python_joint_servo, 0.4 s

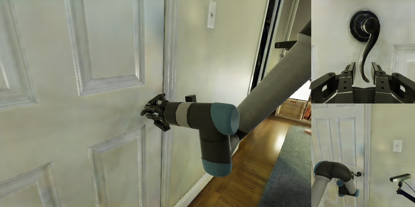R joints -178 -37 99 -230 -96 90, 779 133 145, 97 -8 -21, -21 0 -98, 27. Camera 407 526 357, 62 -71 -32, -75 -66 1
arm.servo_j([-3.108, -0.652, 1.733, -4.008, -1.680, 1.574])
arm.gripper.move(0.027)

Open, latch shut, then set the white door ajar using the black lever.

arm.servo_j([-3.111, -0.644, 1.714, -3.998, -1.677, 1.572])
